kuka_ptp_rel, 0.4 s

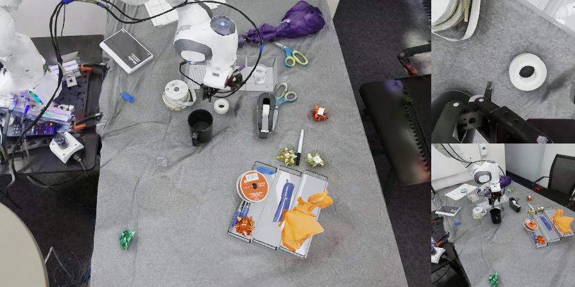R joints -2 36 -6 -109 5 145 55, 622 -76 68, -1 1 -100, 92 39 0, 87. Camera 561 -820 1161, 3 46 -89, 100 -6 0

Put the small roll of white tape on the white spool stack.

PTP_REL {A1 0.10, A2 0.07, A3 -0.10, A4 0.10, A5 0.19, A6 -0.11, A7 -0.21}
GRIP(87.8)
